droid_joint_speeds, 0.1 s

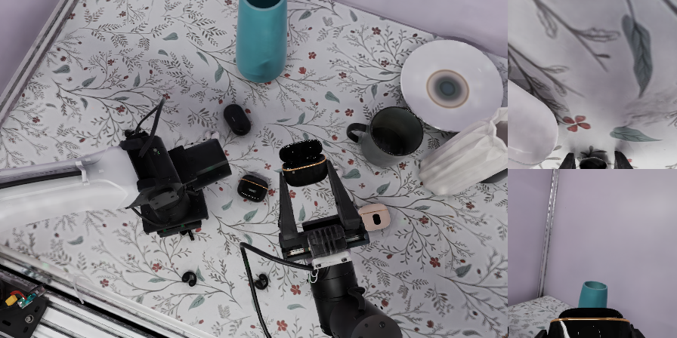R joints 53 108 47 81 15 -13, 330 -27 267, 75 57 34, 56 -82 14, 54. L joints -42 116 77 -54 12 -79, 239 139 15, -17 -12 -98, 60 -80 0, 26. Camera 185 -14 757, 25 10 -96, 37 -93 0

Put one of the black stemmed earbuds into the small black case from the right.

[0.00, 0.00, 0.00, 0.00, 0.00, 0.00, 0.47, 0.00, 0.00, 0.00, 0.00, 0.00, 0.00, 0.72]
